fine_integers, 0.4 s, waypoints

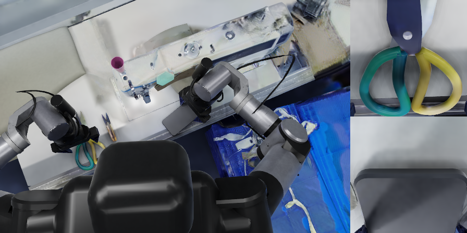R 287 -137 14, -13 21 -97, -80 -60 -2, 74. L 180 247 59, -21 -8 -97, 32 -95 1, 95. Camera 120 -81 1226, 12 0 -99, -6 -100 0
28740,-13662,1353,-26783,13385,3190,7446,18011,24744,5858,30375,4992,-3397,9468

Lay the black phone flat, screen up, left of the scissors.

28276,-14058,4129,-26783,13385,3190,3345,17963,24752,5846,30369,4985,-3364,9577
